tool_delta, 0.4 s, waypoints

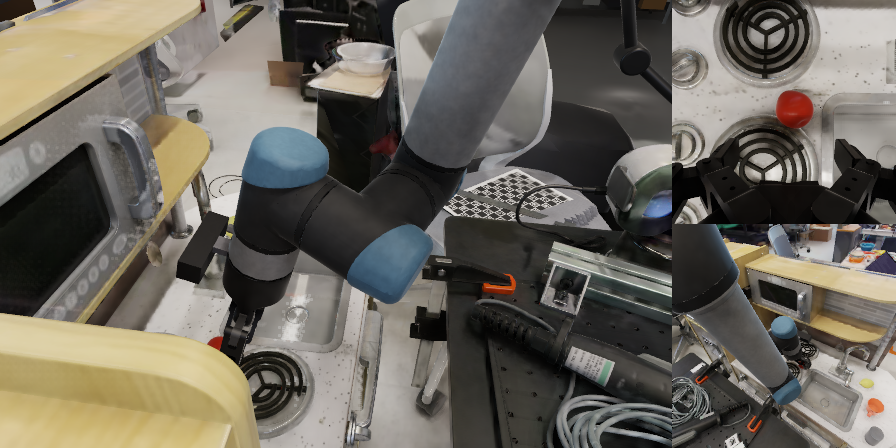R -125 491 406, -28 96 4, 14 0 99, 85. Camera 558, 0 60 80, 100 0 0

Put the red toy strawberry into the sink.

R510509515501501499501
